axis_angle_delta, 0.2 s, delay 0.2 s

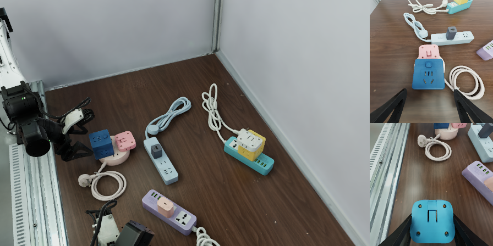R 158 -170 65, 0 67 -74, 100 -1 0, 65. L 155 163 94, 72 1 -70, 1 -100 -1, 86. Camera 185 -572 896, 24 64 -73, 94 -35 0

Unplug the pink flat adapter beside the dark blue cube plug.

right position: -0.1 -0.1 -0.3; rotation: -0.36 0.84 -0.40 0.7; gripper: 2.4
left position: 1.2 0.5 1.8; rotation: 0.09 -0.95 0.30 5.7; gripper: 8.7
